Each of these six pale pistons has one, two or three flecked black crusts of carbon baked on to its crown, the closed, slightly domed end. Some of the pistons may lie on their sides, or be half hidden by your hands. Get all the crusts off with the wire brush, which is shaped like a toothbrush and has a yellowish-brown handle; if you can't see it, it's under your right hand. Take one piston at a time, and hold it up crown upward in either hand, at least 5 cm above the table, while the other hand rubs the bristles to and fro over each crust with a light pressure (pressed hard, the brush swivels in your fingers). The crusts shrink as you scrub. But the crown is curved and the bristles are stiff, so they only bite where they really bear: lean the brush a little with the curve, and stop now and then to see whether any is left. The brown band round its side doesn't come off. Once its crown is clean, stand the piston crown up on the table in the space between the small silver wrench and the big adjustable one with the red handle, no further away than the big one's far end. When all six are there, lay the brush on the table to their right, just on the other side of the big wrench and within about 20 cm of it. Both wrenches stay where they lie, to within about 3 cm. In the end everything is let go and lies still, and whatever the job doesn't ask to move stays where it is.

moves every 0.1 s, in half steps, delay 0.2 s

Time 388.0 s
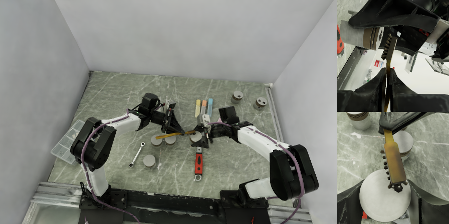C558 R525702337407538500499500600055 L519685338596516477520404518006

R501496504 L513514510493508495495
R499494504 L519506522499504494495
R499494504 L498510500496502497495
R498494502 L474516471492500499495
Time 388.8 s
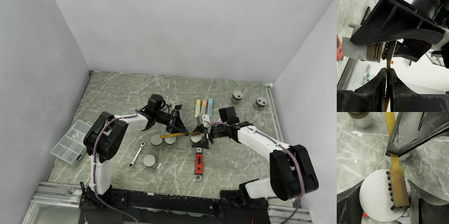C558 R526703336408539499500502600055 L523688339595508470515403518006

R498496502 L495510505492500499495
L470520474486500502495
R501502496 L475522475484498504495
L487520490481500507495
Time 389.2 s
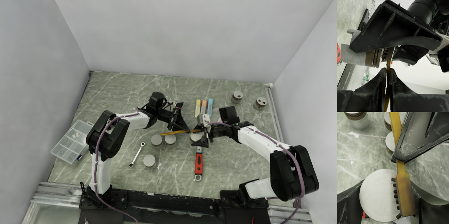C558 R525702338408538501500498600055 L524687341595507469513402518006

L504512512486502504495
L513506525492502499495
L493514505490500501495
L469522476486498502495
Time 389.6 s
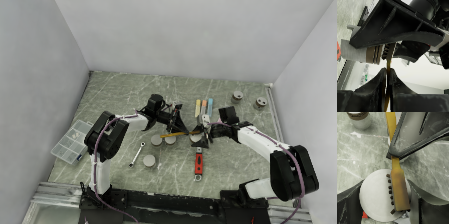C558 R525702337408538500499499600055 L523687340595506469513403519006

L473522479484498504495
L485520492481498507495
R499500504 L502520512479502509495
R501500504 L509520523479502509495
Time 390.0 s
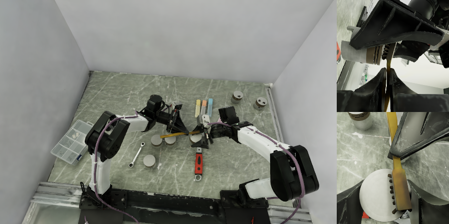C558 R525702336407538499499500600055 L523687339595505469511403520006

L507514521483498510495
L500506516489494511495
R498502496 L473502493500484518495
R498502496 L453496476511476523495
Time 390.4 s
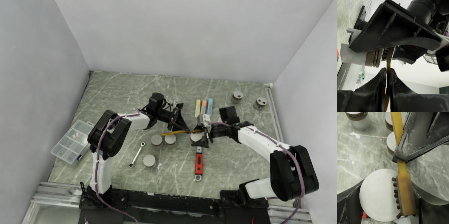C558 R525702337407538500500499600055 L524687341595505468513404523006

R498502496 L436482456519472522495
R500504498 L426470445523474519495
R501506496 L445482467518480512495
R501506496 L466500486509488509495
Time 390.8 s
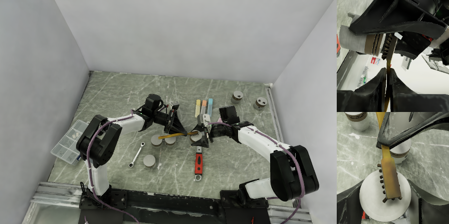C558 R525702338407537500500498600055 L519684336596514476519404519006

R501506496 L482522502499492508495
R501506496 L487532506493494509495
R501506496 L487528506493494507495
R501506496 L489524506493494505495
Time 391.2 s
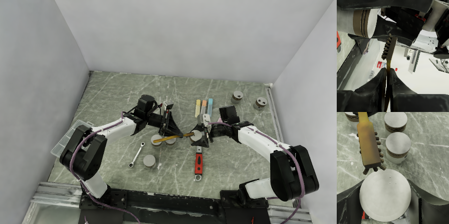C558 R525701338407537500499498600055 L516679332597518481520403511006

R501506496 L490522503494496503495
R501506496 L494516501
R501506496 L498506500
R502506498
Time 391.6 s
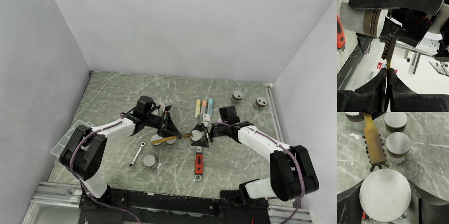C558 R525701338407537500499498600055 L514682333597520483522404514006

R502506498 L500496502
R502504498 L502496502
R502504500
R502504500
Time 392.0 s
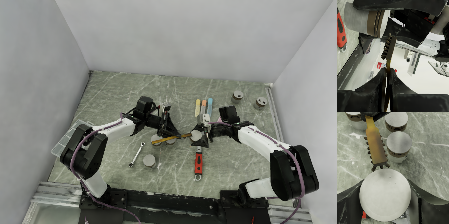C558 R525702337407537500499498600055 L514683333597520483522404515006

hold
hold
hold
hold
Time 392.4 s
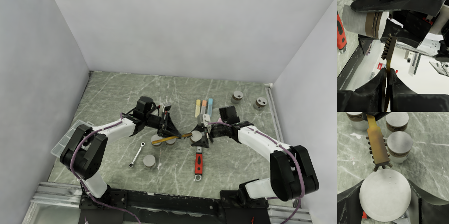C558 R525702337407537500499499600055 L514683333597519483522403514006

hold
hold
hold
R479496513499522496490 L463498483498508502495
